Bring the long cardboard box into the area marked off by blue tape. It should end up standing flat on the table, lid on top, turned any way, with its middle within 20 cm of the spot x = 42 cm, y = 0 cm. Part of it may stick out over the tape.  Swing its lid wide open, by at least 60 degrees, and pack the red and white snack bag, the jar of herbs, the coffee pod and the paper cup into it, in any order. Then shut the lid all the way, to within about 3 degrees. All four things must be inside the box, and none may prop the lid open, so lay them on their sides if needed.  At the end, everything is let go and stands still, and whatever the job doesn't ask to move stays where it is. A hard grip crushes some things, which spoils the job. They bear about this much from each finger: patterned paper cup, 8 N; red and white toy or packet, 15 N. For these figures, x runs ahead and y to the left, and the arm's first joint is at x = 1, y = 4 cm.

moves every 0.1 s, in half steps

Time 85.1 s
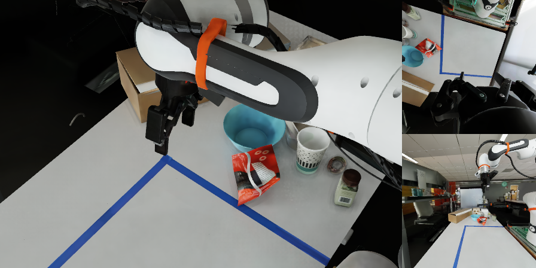C549 R485670394492598484453482414088e566605312

R486520530513500491460
R471540559527500480460
R452566595543502467460
R437584617554502458460
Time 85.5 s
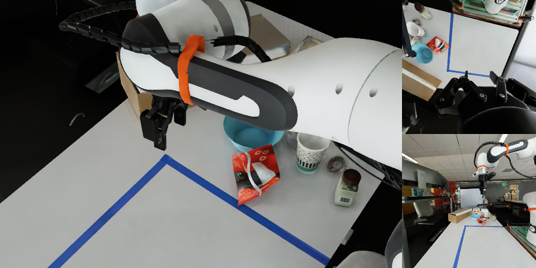C549 R481675403501600498452498412062e561604315

R430592631559504455460
R429596637561504454466
R431592640561504454475
R430586645560504457485
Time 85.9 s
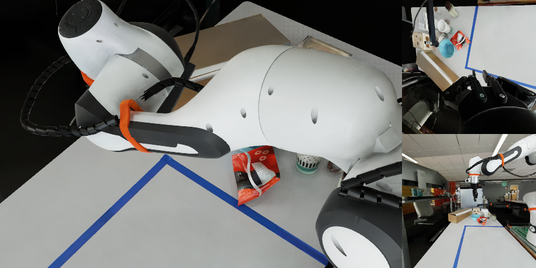C549 R472690420524593529456537418025e544603324

R426582648560504457495
R421580651561504458500
R418582653561504458500
R415584652561504458500
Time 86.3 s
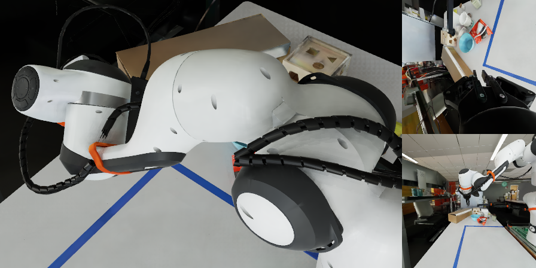C549 R463702441542572555469569435022e524609338

R416584650563506457500
R416580647564506456500
R417580649563506457500
R420580649560504461500
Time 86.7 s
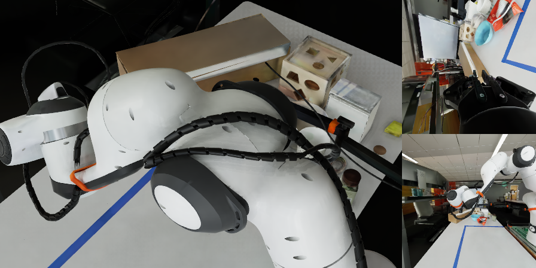C549 R454716460554543572486589458022e502626351

R427580652557502466500
R431580654551502469500
R438580654543498475500
R442580654537496481500
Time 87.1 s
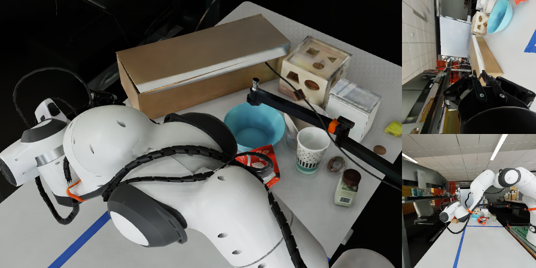C549 R447729481557518580500597478022e486653361

R453574645529494486500
R461570635521492491500
R468556613513492494500
R472546597508492497500
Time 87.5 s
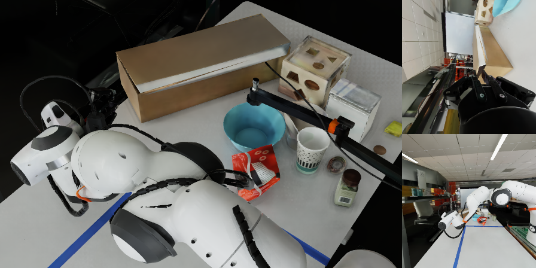C549 R444740498555508583504599487022e484678369

R475526564503494498500
R477510538
R480502520
R483496511
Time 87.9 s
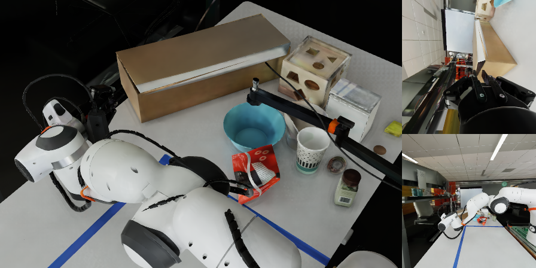C549 R442743503554507584505599489022e486691372

R489496509
R495498508
R498500508
R500502504
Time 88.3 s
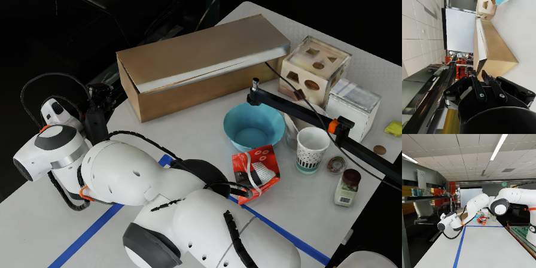C549 R441742504553507584506599489022e486693372

hold
hold
hold
hold
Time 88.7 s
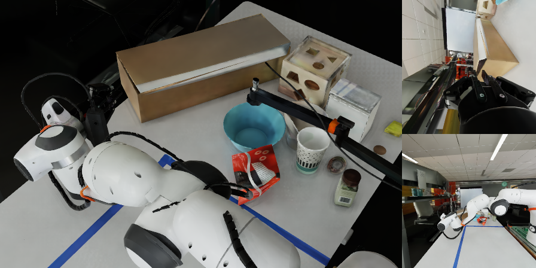C549 R441743504553506584506599489022e487694372

hold
R513504516501498502500
R527506530
R535508539
R540510541
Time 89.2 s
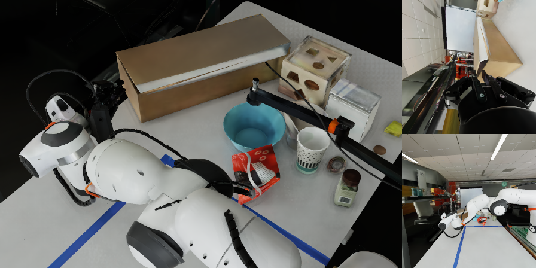C549 R444743508553506585506599489022e488694373

R537508538e516502518
R529506534e514504515
R517504522e511502510
R516502518e507492507
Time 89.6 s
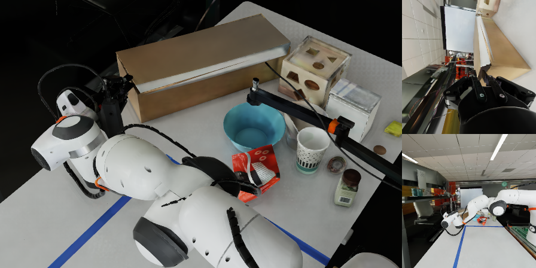C549 R448744513553507585505599489022e490696376

R514500515500498500500e504482507
R516498514e502476506
R512496511
R514494510499498498500
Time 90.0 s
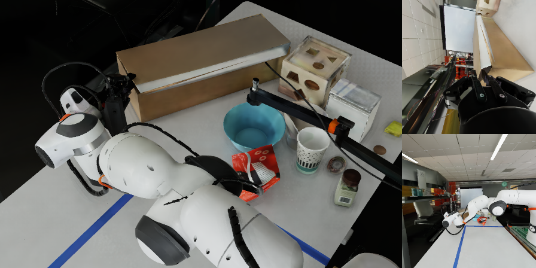C549 R450744515552507585505599489022e491696377

R517492508496498498500
R520492509
R522492508493500497500
R519492504
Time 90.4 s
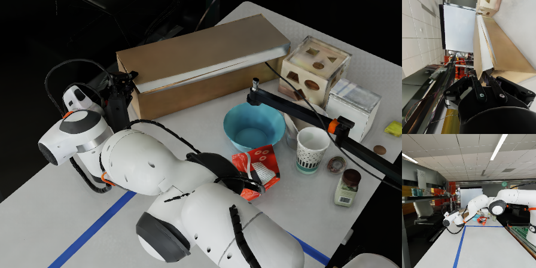C549 R452743517552508585506599488022e492695377

R514494500
R508494497
R506496494
R504496495
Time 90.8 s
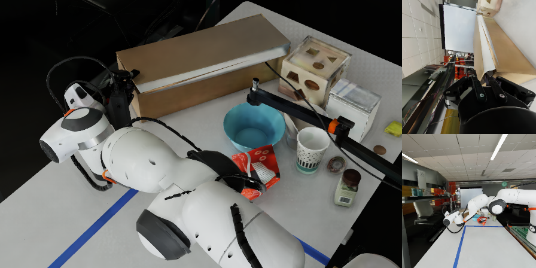C549 R453743517552508585506599487022e492694378

R506498494
R506506491
R508514490
R508518490
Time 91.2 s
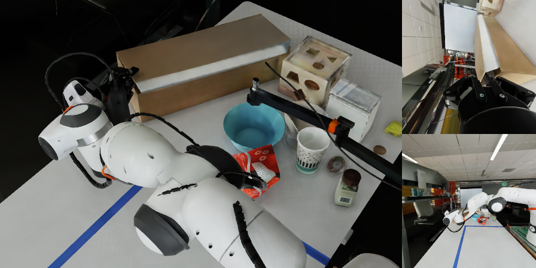C549 R452741517552509585506599486022e491690378

R508518495
R508514497
R506506501
hold
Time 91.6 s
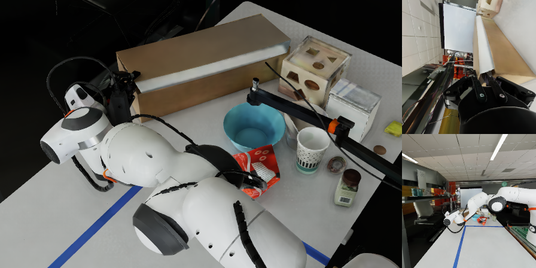C549 R453743516552509585507599485022e491689377

R499496503
R499496503
R499496503
R499496503
R499498503
hold
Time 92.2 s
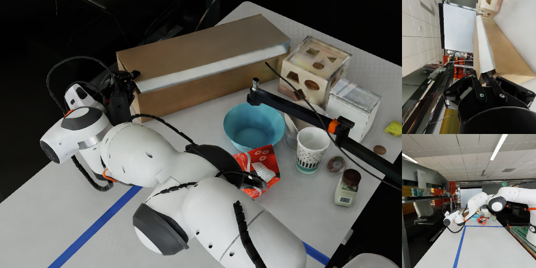C549 R453743516552509585506599485022e491689377

hold
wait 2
R503504501
R502504499
hold
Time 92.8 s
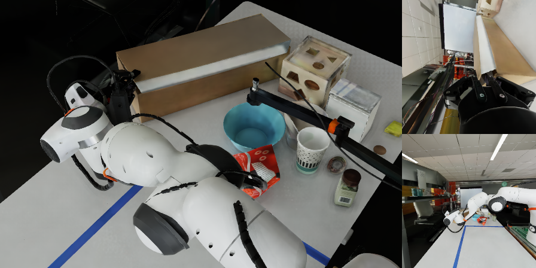C549 R453742517552509585506599486022e491689378

hold
hold
hold
hold
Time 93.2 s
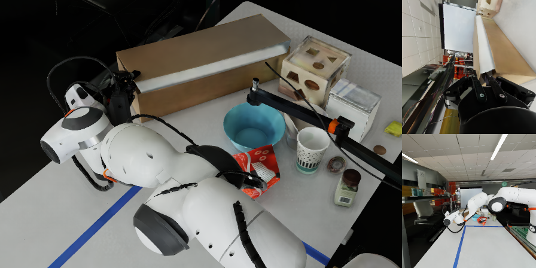C549 R453743517552509585506599486022e491689377

hold
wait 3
R500500500500500500478
R500500500500500500478
R500500500500500500480
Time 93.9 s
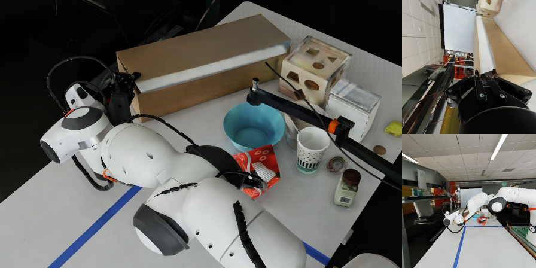C549 R453743517552509585506599486007e491690377

R500500500500500500490
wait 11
R490496492497498499497
R481492486495498496497
R467492452493494497497
R455492419493488497497
